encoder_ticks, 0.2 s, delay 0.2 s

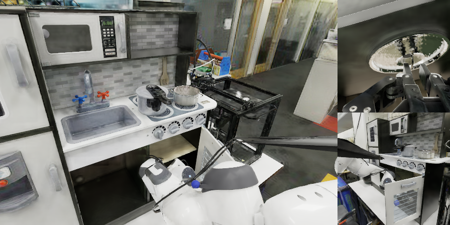R joints 61 93 -49 -86 157 166 -64, 695 79 111, 70 -8 -71, 31 93 20, 18. Camera 115 531 916, 65 -58 -48, -65 -76 4
2745,3104,1487,1066,3830,3932,1320,18

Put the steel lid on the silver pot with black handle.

2743,3117,1486,1080,3833,3935,1316,18
